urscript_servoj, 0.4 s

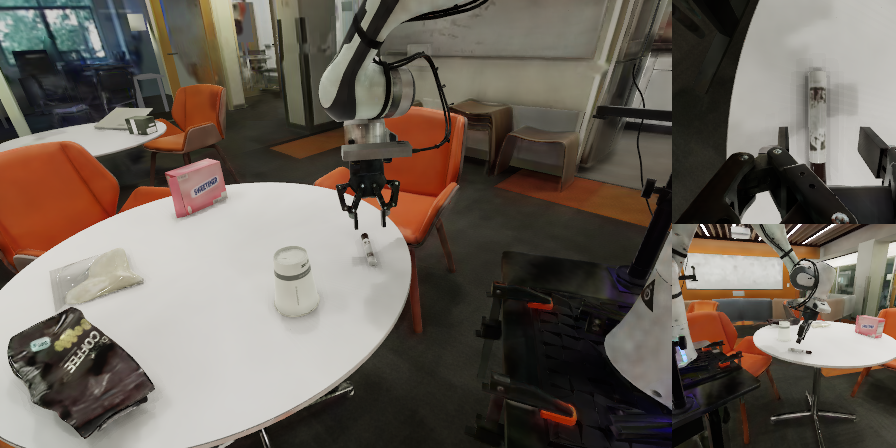R joints -17 28 -12 -118 20 129 20, 476 -218 71, -13 28 -95, 90 43 0, 58. Camera 280 456 463, 33 -81 -48, -93 -35 -5
servoj([-0.2911, 0.4824, -0.2101, -2.0531, 0.3559, 2.2491, 0.3574])
rq_move(88)

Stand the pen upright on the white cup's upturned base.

servoj([-0.3249, 0.6101, -0.1836, -1.9647, 0.3883, 2.2400, 0.3186])
rq_move(89)
